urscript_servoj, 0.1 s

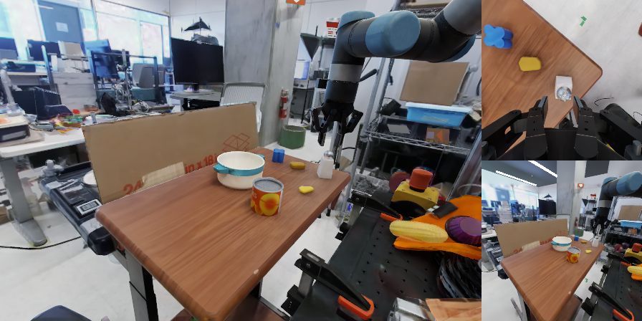R joints -219 -73 115 -132 -90 9, 483 -222 107, 0 0 -100, -75 -66 0, 36. Camera 256 416 282, 60 -70 -38, -74 -67 7
servoj([-3.8291, -1.2695, 2.0078, -2.3034, -1.5680, 0.1564])
rq_move(148)

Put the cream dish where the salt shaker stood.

servoj([-3.8244, -1.2791, 1.9967, -2.2845, -1.5678, 0.1261])
